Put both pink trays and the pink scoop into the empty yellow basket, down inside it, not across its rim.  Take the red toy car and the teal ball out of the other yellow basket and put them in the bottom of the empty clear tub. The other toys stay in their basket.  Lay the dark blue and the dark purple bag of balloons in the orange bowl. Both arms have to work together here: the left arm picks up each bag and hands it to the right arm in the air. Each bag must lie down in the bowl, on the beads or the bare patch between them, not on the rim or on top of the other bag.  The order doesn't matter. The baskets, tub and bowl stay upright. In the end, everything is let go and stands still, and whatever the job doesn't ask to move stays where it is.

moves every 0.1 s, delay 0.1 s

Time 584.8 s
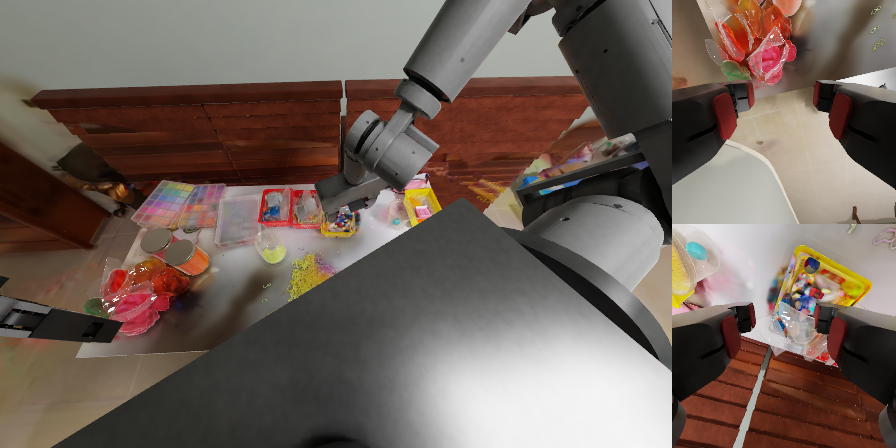C558 R512653359501594535407514466106e554500340 L374616263499600499597500477106e348550221 E468558

R498501500495494498500
R498500501496493498500
R498500500498494500500
R498500499499495500500
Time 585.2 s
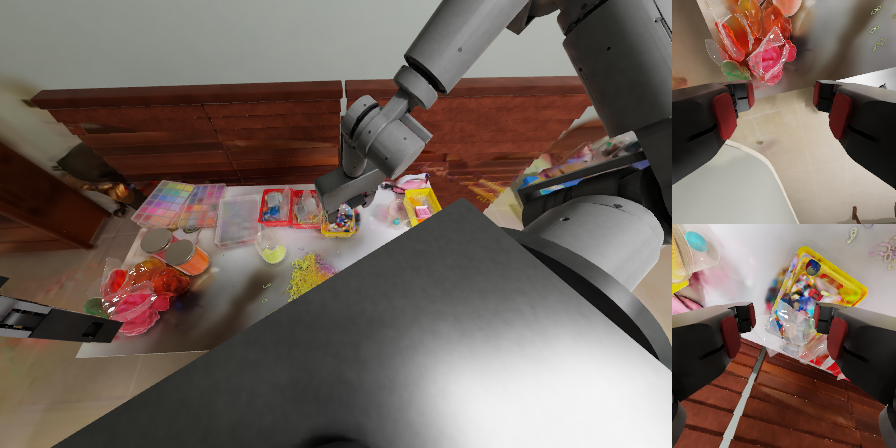C558 R511653359501595530411514457106e557500341 L374616263499600499597500477106e348550221 E468558

R497500499499495500500
R498500500500495500500
R498500500500496500500e500495495
R498500499500497500500e499494494
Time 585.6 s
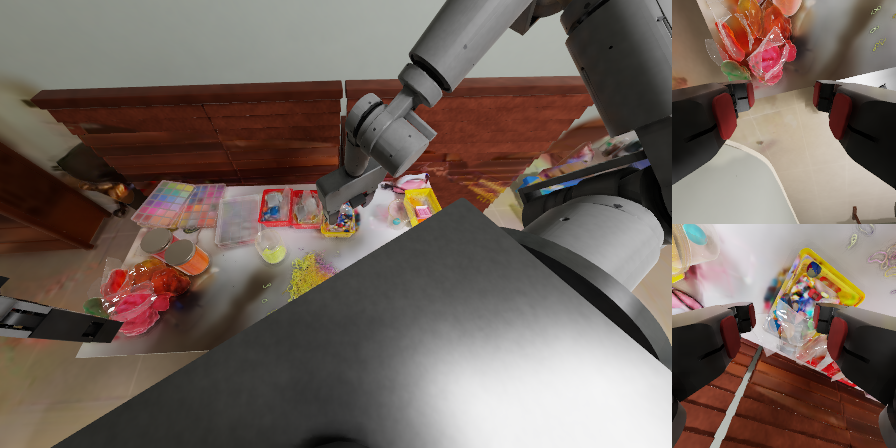C558 R511653359499596529414514452106e559500342 L374616263499600499597500477106e348550221 E468558

hold
hold
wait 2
R500493500501501501500
R500487500502502502500
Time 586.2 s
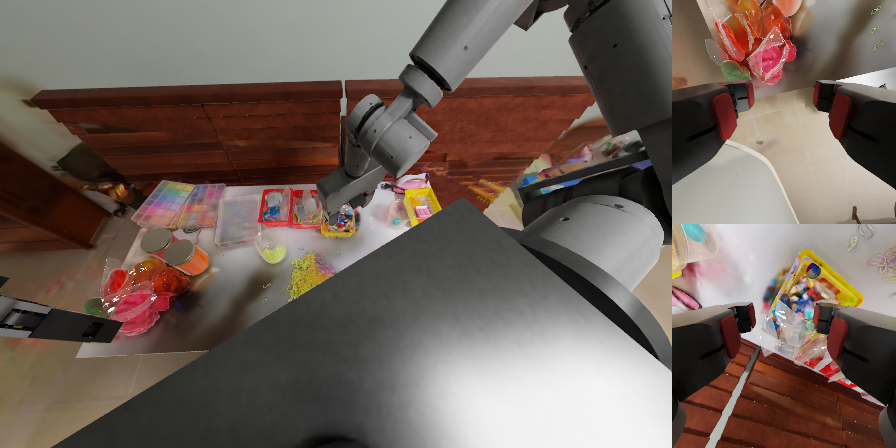C558 R511653359498596530414514450106e558499340 L374616263499600499597500477106e348550221 E468558

R503485497505505503500
R506486494508508504500
R506487494508507504500e487479464
R505487495507506504500e488481463
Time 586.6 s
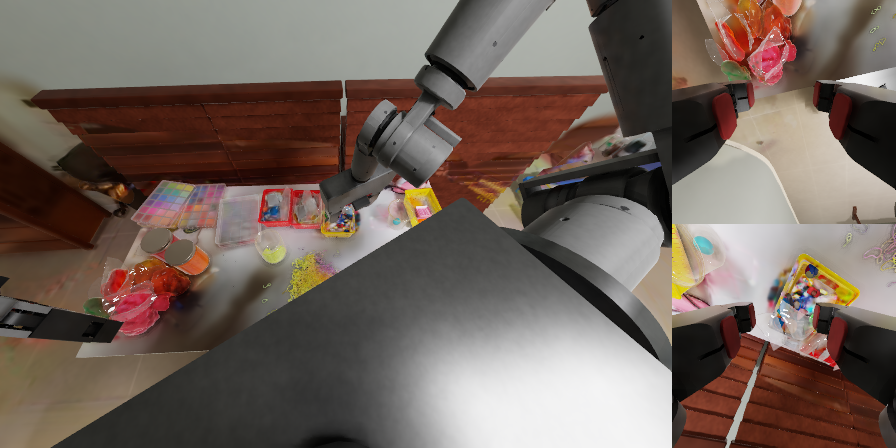C558 R513648357497593537410513459106e557493333 L374616263499600499597500477106e348550221 E468558

R503492497504503502500
R500498499
hold
hold
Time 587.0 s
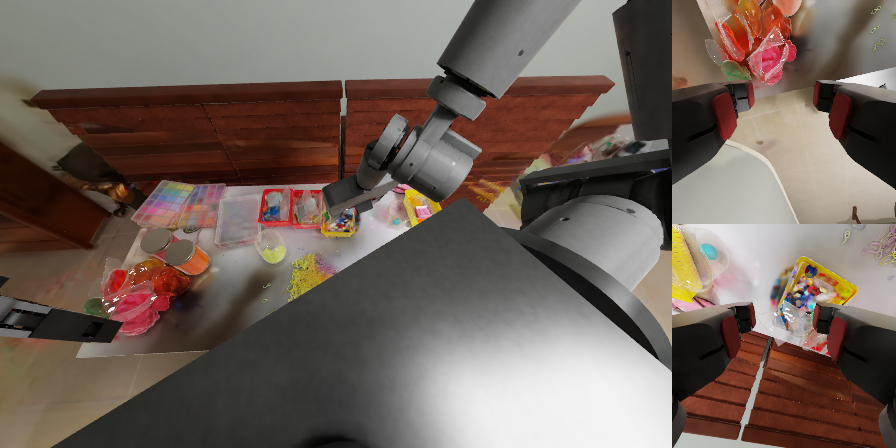C558 R514645356496591542408513463106e555489325 L374616263499600499597500477106e348550221 E468558

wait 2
R497500505 B495501500
R495500509 B490501500
R494500510 B485500500
R494500509 B481500500
R494500509 B480500500
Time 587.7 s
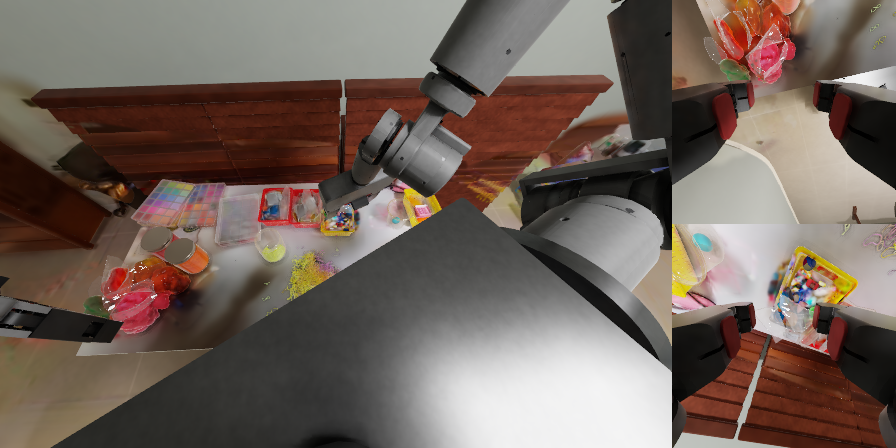C558 R508647360496590542408513463106e552493326 L371619265499600499597500477106e344552223 E468558

R494500510 B479500500
R494500510 B480500500
R494500510 B480499500
R494500510 B480499500
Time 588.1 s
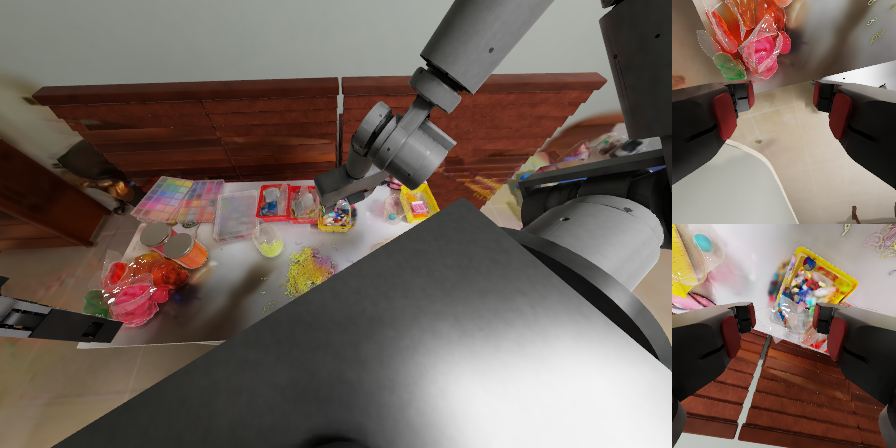C558 R506645366495591542409513462106e553492332 L373617265499600499598500478106e347550223 E468558

R494500510 B479499500
R494500510 B479499500
R494500510 B479499500
R494500510 B479500500
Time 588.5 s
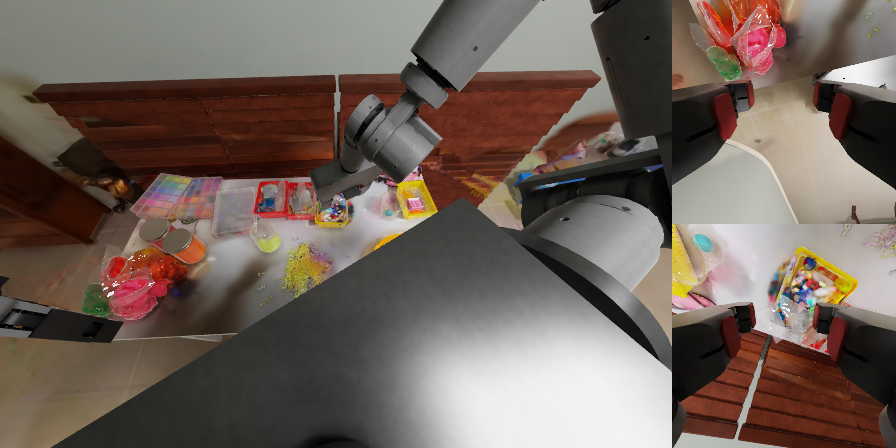C559 R507642369495591542408513462106e556490331 L375614264499600499597500477106e349547222 E468558

R494500510e497502500 B479500500
R494500509e497502500 B480500500
R494500509 B480499500
R493500510 B480499500
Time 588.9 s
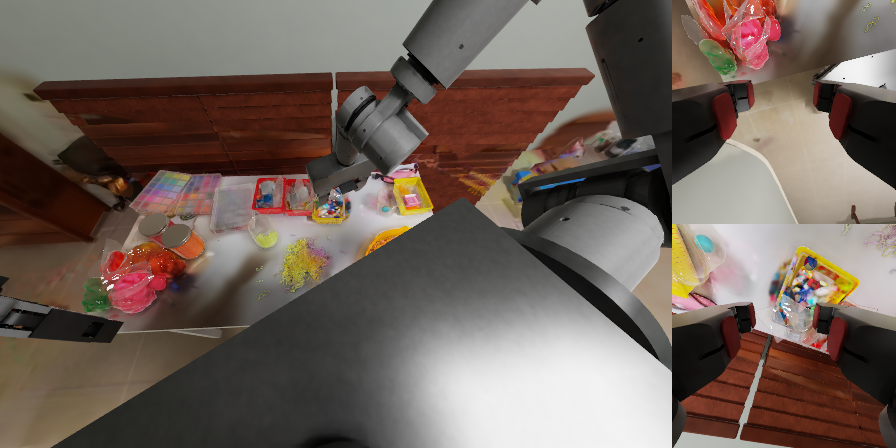C558 R504646371496591542408513464106e555496331 L374618263499600499597500477106e347551222 E468558

R493501510 B480499500
R494501510 B479499500
R495500510 B479500500
R494500510 B479500500
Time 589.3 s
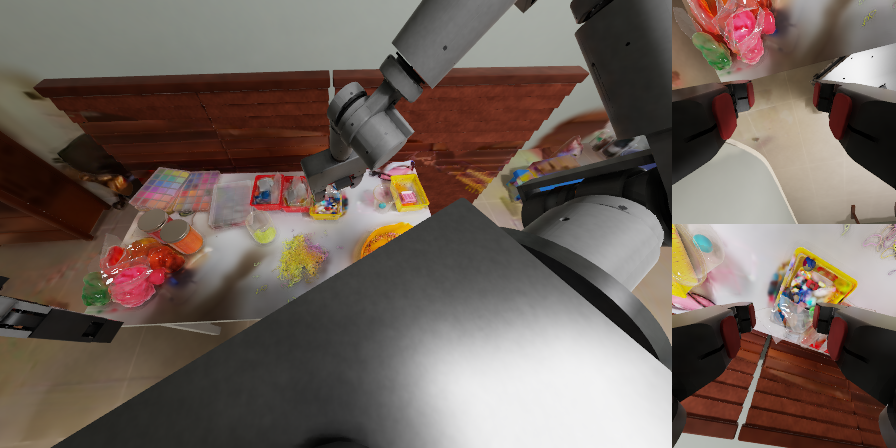C558 R498647376495591542408513462106e552498334 L372619263499600499597500477106e346552221 E468558

R494500510 B479500500
R494500509 B479499500
R494500510 B479499500
R496500506 B485499500
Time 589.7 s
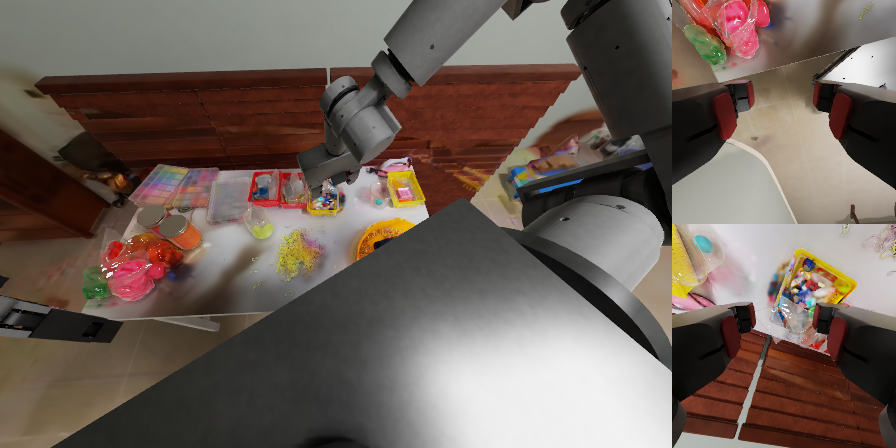C559 R497647379495591542409513461106e552500336 L375618261499600499598500479106e349552219 E468558

B490499500
B494500500
hold
hold
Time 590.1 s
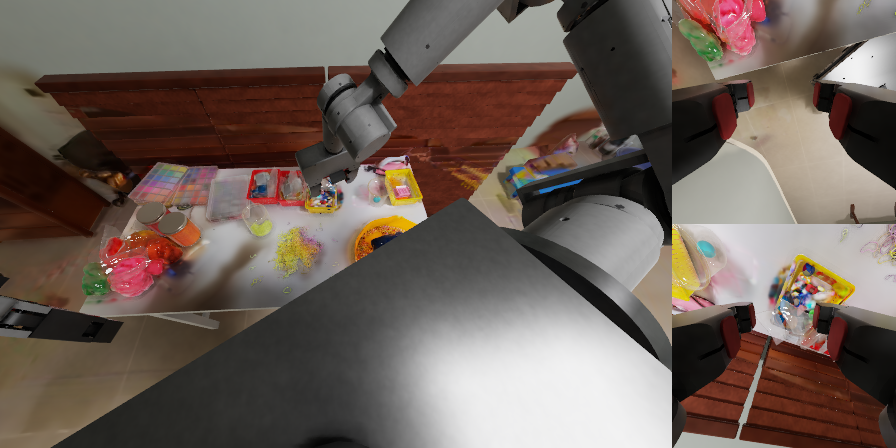C558 R495647383496591542408513463106e550501337 L371618265499600499597500477106e345551224 E468558

hold
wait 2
R503500496505505502500
R507501491509509503500
R509501487513512504500
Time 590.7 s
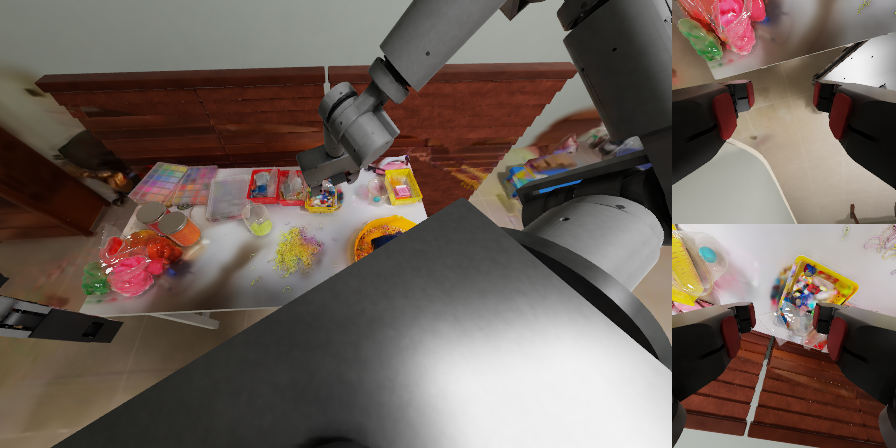C558 R497647382497589546406513470106e547500333 L371618265499600499597500477106e345551224 E468558

R509500487516514505500
R509503486515513503500
R507506485513512502500
R506507487510511502500e469531489
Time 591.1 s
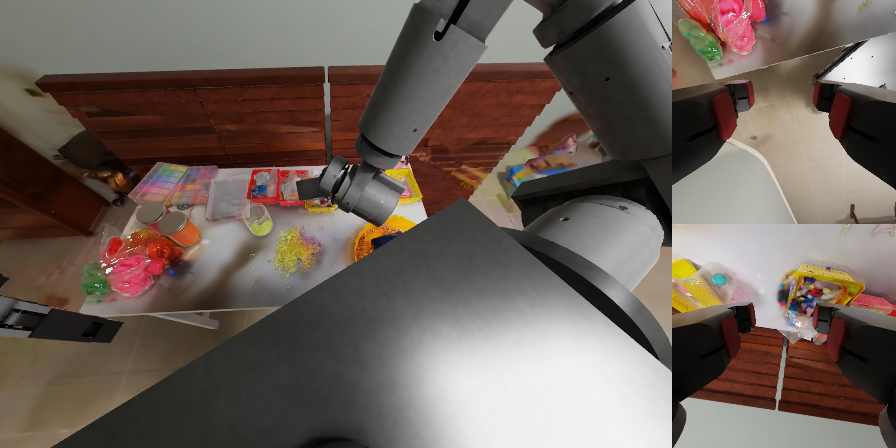C558 R500648376503577564401511491106e530503316 L371618265499600499597500477106e345551224 E468558

R506507488508509501500e477534508
R504504493504505500500
R501502497
hold
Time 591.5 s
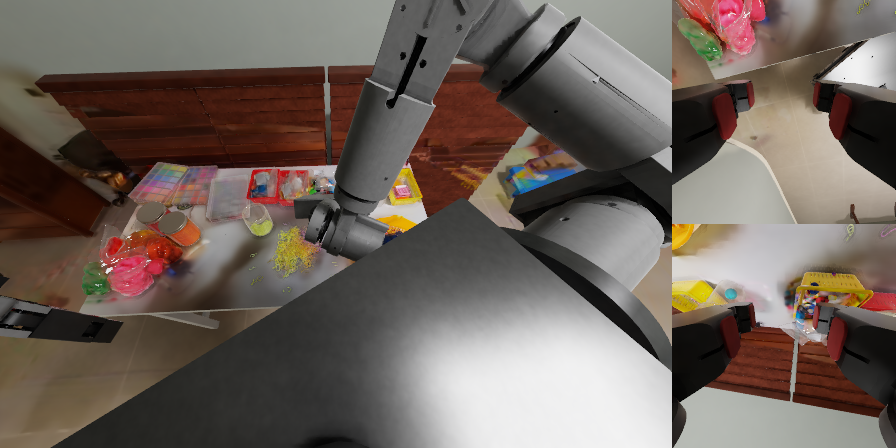C558 R503651372509571569401510503106e521513315 L371618265499600499597500477106e345551224 E468558

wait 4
R500501499
R500502499e501510516
R500502499e502513522
R501503499
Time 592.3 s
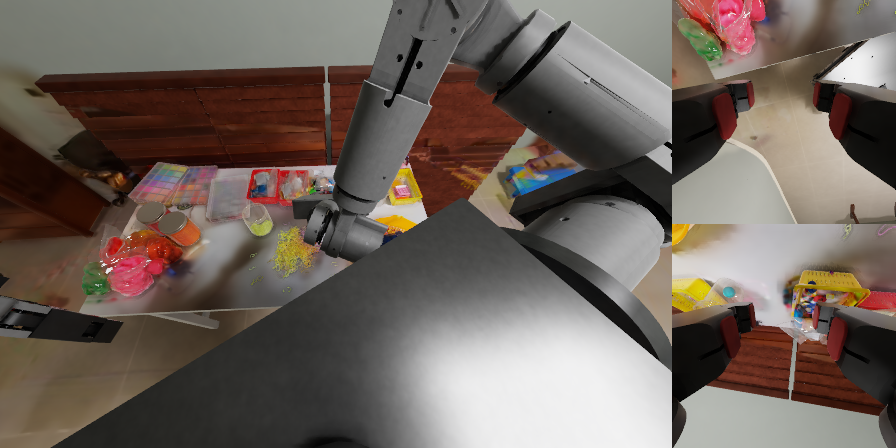C558 R502650373509571570401510502106e521515317 L371618265499600499597500477106e345551224 E468558

R501503498
R500502498e501512516
Re503515521
R500502501
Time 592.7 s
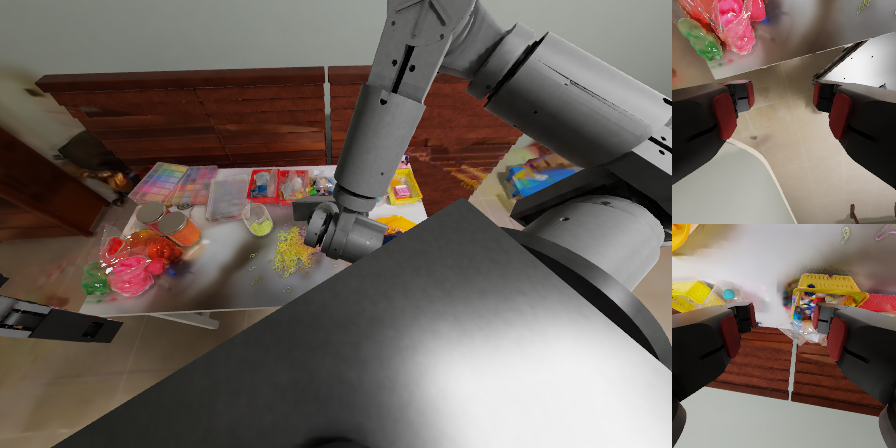C558 R502651372509571570401510502106e521518323 L371618265499600499597500477106e345551224 E468558

R500502501
R500502501e502512513
R499502501e503515518
R500502502
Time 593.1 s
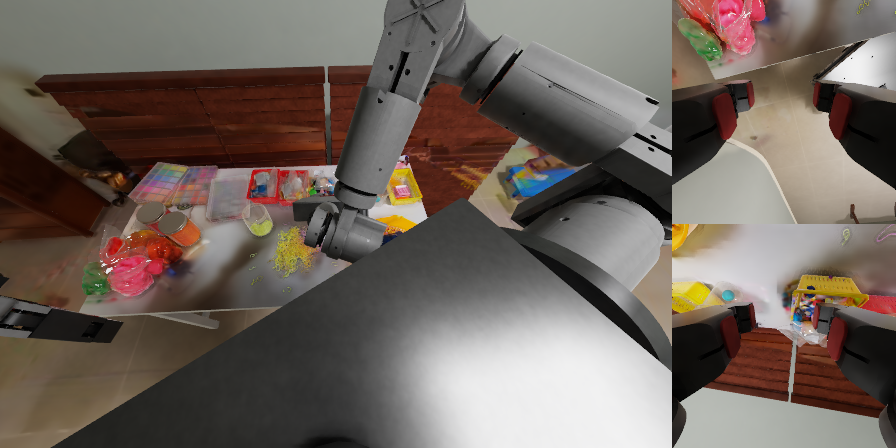C558 R502652372509571570401510502106e522522328 L371618265499600499597500477106e345551224 E468558

R499501500
R498500500e502511510
R498500500e502515514
R498501501
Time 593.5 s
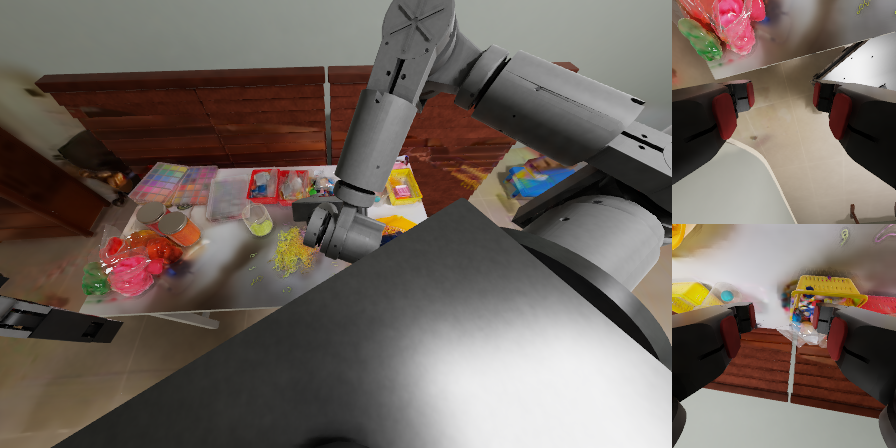C558 R501652372509571570401510502106e523526332 L371618265499600499597500477106e345551224 E468558

R497501500
R497500500
R498499500e502514511
Re503517514
